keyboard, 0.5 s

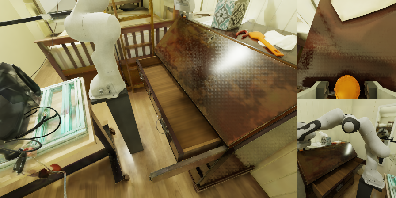R 263 242 1153, 22 97 11, 43 0 -90, 47. Camera 772, -6 70 71, 100 9 0

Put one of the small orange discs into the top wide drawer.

> s2 x47
